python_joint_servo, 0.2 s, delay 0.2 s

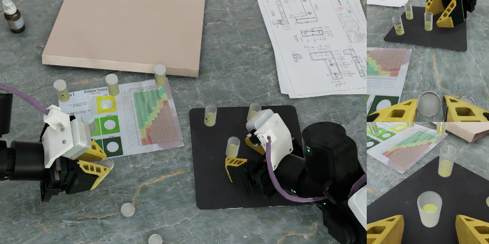R joints 28 97 11 57 -16 -9, 275 -103 29, 61 65 -45, 73 -69 0, 47. L joints -6 78 21 6 55 45, 230 125 73, 22 -87 -44, -97 -24 0, 22. Camera -112 2 711, 55 -1 -83, 0 -100 1
right.servo_j([0.496, 1.687, 0.198, 1.001, -0.284, -0.151])
right.gripper.move(0.047)
left.servo_j([-0.100, 1.361, 0.374, 0.110, 0.962, 0.787])
left.gripper.move(0.022)

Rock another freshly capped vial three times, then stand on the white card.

right.servo_j([0.513, 1.803, 0.221, 1.113, -0.260, -0.131])
left.gripper.move(0.000)
